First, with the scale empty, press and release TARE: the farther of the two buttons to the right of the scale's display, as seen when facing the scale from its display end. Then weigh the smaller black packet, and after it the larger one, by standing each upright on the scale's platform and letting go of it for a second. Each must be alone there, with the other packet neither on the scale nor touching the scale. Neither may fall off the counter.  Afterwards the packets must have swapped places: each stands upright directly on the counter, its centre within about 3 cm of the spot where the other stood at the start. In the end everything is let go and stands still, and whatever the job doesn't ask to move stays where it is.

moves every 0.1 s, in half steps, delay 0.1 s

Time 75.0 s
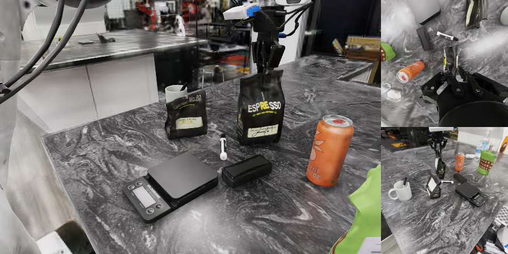C528 R548553413499600493480507598034e462490336

R501508516502496497533
R501508513501498498524
R501510506500498500515
R502510501500500500506
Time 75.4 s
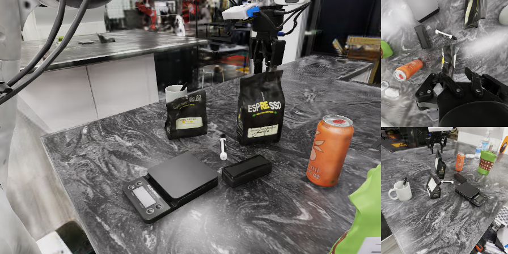C528 R548553415501600494478506597068e462490336

R501508498
R501504498
hold
R500498497
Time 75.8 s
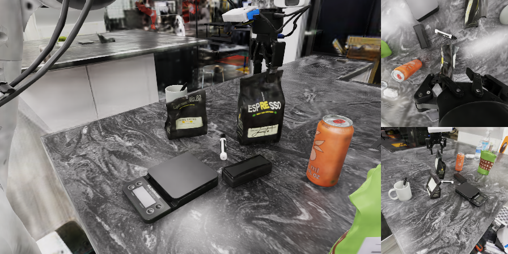C528 R548555415500600494478506597071e462490336

R500498497
R500498497
R500498497
R500498497
R500498497
R500498497
R500498497
R500498497
R500498497
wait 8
R497476500
R494450501
R476432502502498501500
R456420503503496502500
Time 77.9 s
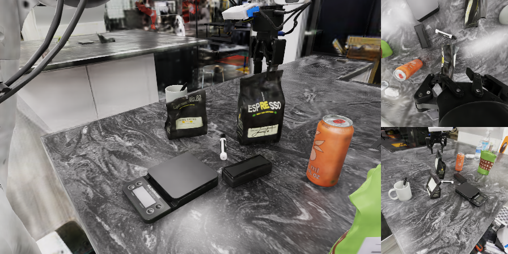C528 R548552415501600495478505597071e461489336

R431428507504492505500
R413442511505490506500
R397464512509490509500
R388480508509488509500
